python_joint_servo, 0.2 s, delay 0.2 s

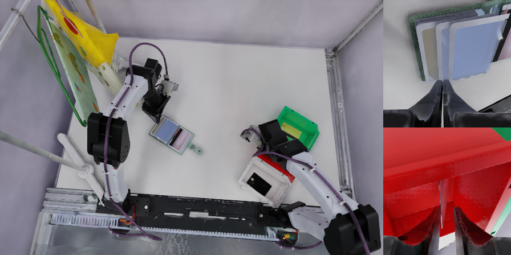R joints 24 79 47 -45 19 -38, 242 -276 65, 32 -20 -93, 81 -45 38, 13. L joints -10 122 97 -72 16 19, 335 205 58, -16 -26 -95, -45 -84 30, 0. Camera 44 49 966, 28 2 -96, 7 -100 0
right.servo_j([0.427, 1.378, 0.815, -0.792, 0.327, -0.668])
right.gripper.move(0.013)
left.servo_j([-0.182, 2.121, 1.695, -1.258, 0.277, 0.331])
left.gripper.move(0.000)

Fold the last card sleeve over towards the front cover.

right.servo_j([0.428, 1.329, 1.041, -1.062, 0.311, -0.643])
left.servo_j([-0.287, 2.045, 1.605, -1.217, 0.322, 0.221])
